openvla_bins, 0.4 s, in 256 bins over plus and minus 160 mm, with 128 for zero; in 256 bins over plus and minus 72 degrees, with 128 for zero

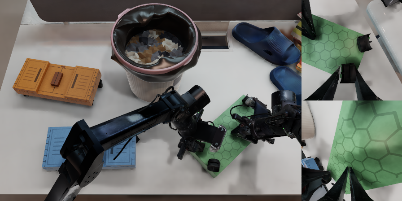R 271 105 840, -48 23 84, 80 51 32, 0. L 150 139 816, 45 59 68, -45 80 -39, 28. Camera 855, -2 -45 -89

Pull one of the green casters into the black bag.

128 128 128 128 128 128 0 127 121 112 128 128 128 0
